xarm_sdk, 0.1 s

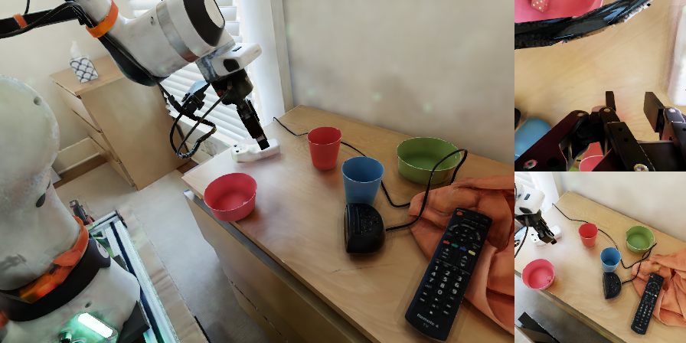R 425 85 96, 16 -25 -95, 46 87 -15, 34. Camera 136 -391 441, 38 70 -61, 79 -58 -18
arm.set_servo_cartesian([425.4, 84.8, 96.0, -170.8, 14.8, 154.5])
arm.set_gripper_position(331)

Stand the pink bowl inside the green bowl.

arm.set_servo_cartesian([376.6, 93.9, 95.2, -169.3, 7.7, 155.3])
arm.set_gripper_position(380)
